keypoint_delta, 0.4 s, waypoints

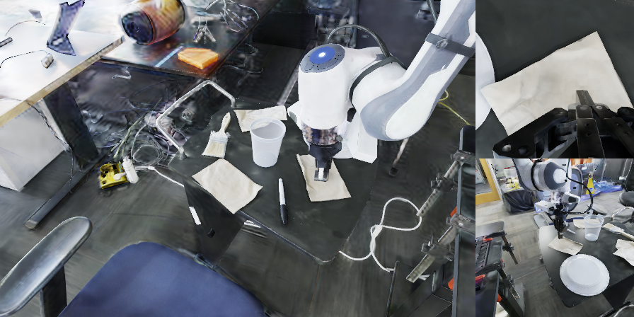R 213 558 509, 23 97 12, -28 19 -94, 0. Camera 599, 0 70 72, 100 0 0

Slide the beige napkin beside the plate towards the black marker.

R500523508493503499496501507
